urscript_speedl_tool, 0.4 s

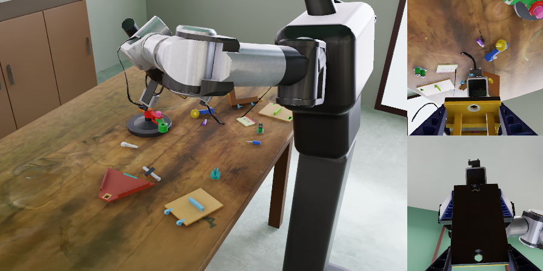R -26 537 1234, -57 -14 -81, 78 23 -58, 48. L -72 554 1181, 22 79 58, -77 -22 60, 48. Camera 788, 0 51 86, 100 0 0

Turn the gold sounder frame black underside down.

speedl(in_tool([-0.001, -0.002, 0.002, 0.00, 0.00, 0.00]), a=5) # right
rq_move(99) # right
speedl(in_tool([-0.002, -0.002, 0.001, 0.00, 0.01, 0.00]), a=5) # left
rq_move(247) # left
